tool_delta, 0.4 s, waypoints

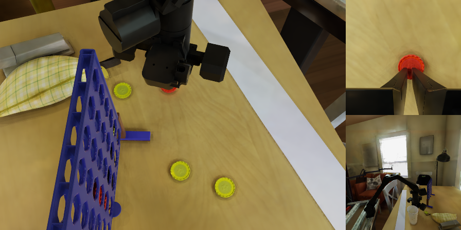R -7 514 338, -3 100 -8, -96 -1 27, 6. Camera 532, 0 89 46, 100 0 0

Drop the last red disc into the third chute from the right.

R545470500499556500500
